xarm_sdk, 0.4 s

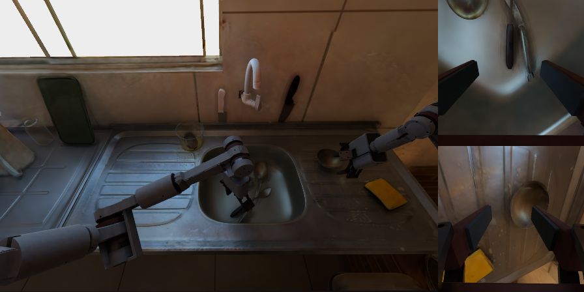R 577 -414 72, 43 0 -90, 90 0 43, 55. L 489 -56 -28, 6 -8 -99, -80 -60 0, 78. Base. Head 0 46. Camera 113 0 648, 70 1 -72, 0 -100 -1
right.set_servo_cartesian([577.5, -413.9, 72.0, 154.8, 0.2, 90.0])
right.set_gripper_position(602)
left.set_servo_cartesian([488.5, -56.1, -28.1, 179.9, -6.0, -52.8])
left.set_gripper_position(850)
base.move(0.0, 0.0, 0.0)
head.move(0.0, 45.8)

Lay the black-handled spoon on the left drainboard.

right.set_servo_cartesian([577.5, -413.7, 72.0, 154.7, 0.1, 90.0])
right.set_gripper_position(613)
left.set_servo_cartesian([493.9, -51.2, -49.7, 180.5, -6.1, -52.5])
left.set_gripper_position(311)
head.move(0.0, 45.7)
